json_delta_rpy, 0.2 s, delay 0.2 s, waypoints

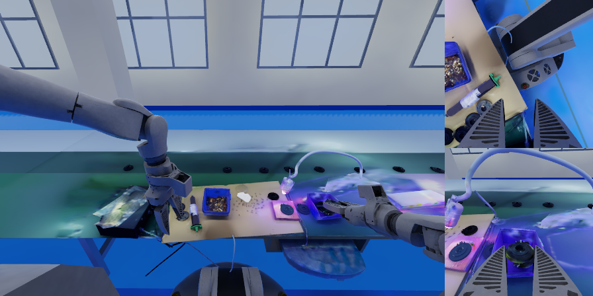R 280 -409 77, 83 8 -55, 9 -100 -1, 55. L 174 194 102, -3 -6 -100, -92 38 0, 61. Base. Camera -243 25 602, 89 0 -46, 0 -100 0

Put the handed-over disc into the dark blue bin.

{"right": {"position": {"x": 17.3, "y": 0.7, "z": -12.3}, "rotation": {"roll": -0.1, "pitch": 0.5, "yaw": 0.0}, "grip": 0.26}, "left": {"rotation": {"roll": 0.0, "pitch": 0.0, "yaw": 0.6}, "grip": 0.52}, "base": {"forward": -0.7, "left": -0.1, "turn_left": 0.0}}
